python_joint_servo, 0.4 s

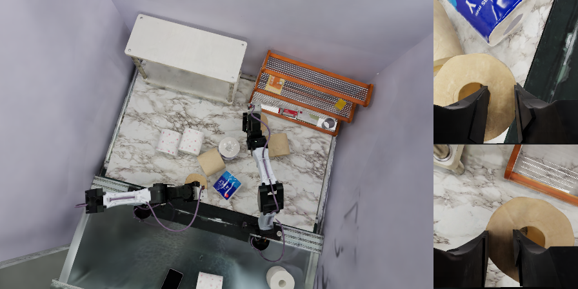R joints 22 116 88 -14 5 3, 501 -110 100, 71 21 -67, 29 -96 0, 32. L joints -70 55 32 -18 1 0, 97 46 101, 24 -70 -67, -94 -33 1, 33. Camera 98 -43 1522, 17 4 -98, 25 -97 0
right.servo_j([0.387, 2.020, 1.534, -0.244, 0.081, 0.057])
right.gripper.move(0.032)
left.servo_j([-1.215, 0.963, 0.551, -0.319, 0.019, 0.005])
left.gripper.move(0.033)

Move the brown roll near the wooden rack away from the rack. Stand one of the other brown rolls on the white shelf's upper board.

right.servo_j([0.387, 2.011, 1.608, -0.325, 0.076, 0.051])
right.gripper.move(0.000)
left.servo_j([-1.218, 0.949, 0.633, -0.412, 0.004, 0.003])
left.gripper.move(0.000)
